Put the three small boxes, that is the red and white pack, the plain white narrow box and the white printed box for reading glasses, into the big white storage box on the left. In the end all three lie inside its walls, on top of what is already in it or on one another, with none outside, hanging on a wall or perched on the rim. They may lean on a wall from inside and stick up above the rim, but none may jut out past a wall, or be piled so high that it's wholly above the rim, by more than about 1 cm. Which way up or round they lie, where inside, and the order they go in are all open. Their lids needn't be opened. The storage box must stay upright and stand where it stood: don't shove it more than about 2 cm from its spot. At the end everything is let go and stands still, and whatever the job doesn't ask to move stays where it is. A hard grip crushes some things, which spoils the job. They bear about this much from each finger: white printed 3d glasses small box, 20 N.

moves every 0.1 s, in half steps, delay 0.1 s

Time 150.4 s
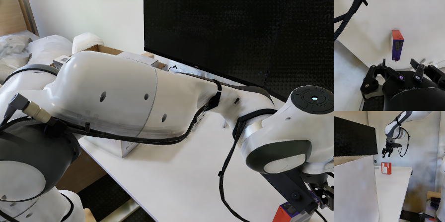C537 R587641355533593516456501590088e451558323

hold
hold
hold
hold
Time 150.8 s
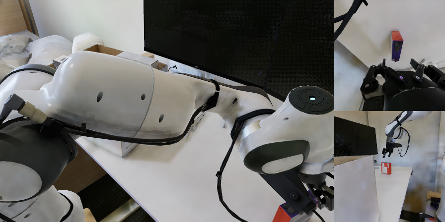C537 R587641355533593516456501590088e450558323

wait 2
R508530505500498500500
R513560511500496500500
R515592513
R519612515500494502500
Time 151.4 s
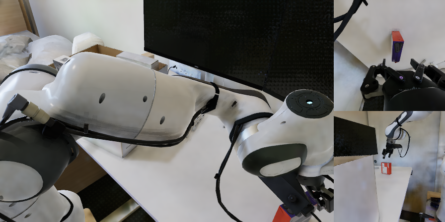C537 R587644355534593515456501590088e451558323

R517606513502494502500
R513590513504494502500
R511556513
R509528513
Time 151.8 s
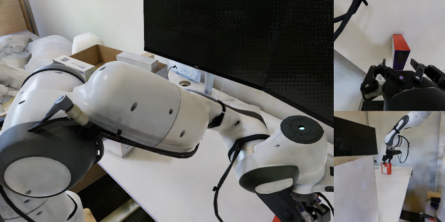C537 R588659355533593515456502590088e457559325

R507508512504496498460
R505500512504496498460
R505502512504496500460
R503502510502498500460
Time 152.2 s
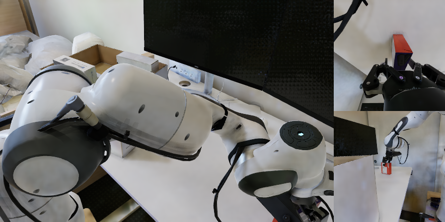C537 R588661356533593516455501589070e459559326

R504504504502498500460
R504504500500500500460
R506502498500500500460
R504502498500500500463
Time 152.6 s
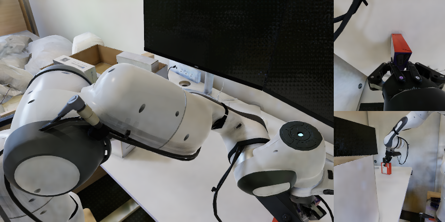C537 R588661357533593517454500589034e459559326

R504504498500500502465
R504504498500500502465
R504504500500500502465
R502504500
